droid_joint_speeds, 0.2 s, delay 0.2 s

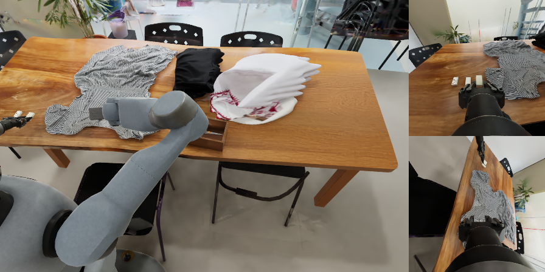R joints 51 62 -96 101 45 -23 -10, 575 46 166, 50 45 -74, 75 21 63, 39. L joints 65 -31 -31 -88 -57 28 1, 582 536 61, 83 4 -56, 2 -100 -4, 25. Camera -118 -487 1035, 60 10 -80, 17 -99 0

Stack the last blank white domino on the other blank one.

[0.04, 0.02, -0.05, 0.00, 0.04, 0.02, 0.02, 0.62, -0.02, 0.18, 0.18, 0.07, -0.31, -0.14, -0.10, 0.87]
